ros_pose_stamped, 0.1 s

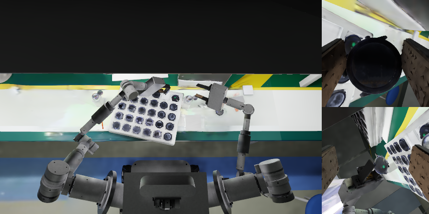R 519 -211 198, 49 82 -30, -53 0 -85, 64. L 539 -16 178, 22 -70 -68, 19 -65 73, 47. Camera 13 31 1369, 32 -2 -95, 0 -100 2
right_pose: {position: {x: 0.5187, y: -0.2111, z: 0.1985}, orientation: {x: -0.706, y: 0.390, z: -0.017, w: 0.591}}
right_gripper: {position: 0.0643}
left_pose: {position: {x: 0.5391, y: -0.0161, z: 0.1784}, orientation: {x: 0.907, y: 0.132, z: 0.065, w: 0.395}}
left_gripper: {position: 0.0474}

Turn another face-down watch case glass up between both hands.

right_pose: {position: {x: 0.5192, y: -0.2176, z: 0.1985}, orientation: {x: -0.706, y: 0.391, z: -0.020, w: 0.590}}
right_gripper: {position: 0.0638}
left_pose: {position: {x: 0.5413, y: -0.0182, z: 0.1648}, orientation: {x: 0.927, y: -0.048, z: 0.144, w: 0.342}}
left_gripper: {position: 0.0349}
